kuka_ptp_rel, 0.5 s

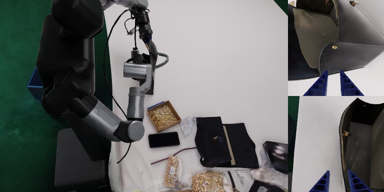R joints -47 -29 45 -122 -58 74 -98, 275 112 185, 4 71 -71, 100 -6 0, 29. L joints -61 71 -98 -40 0 -83 114, 385 326 142, 6 -82 -57, -33 52 -79, 20. Camera 184 -689 1095, 9 57 -82, 99 -16 0

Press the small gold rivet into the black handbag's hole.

END
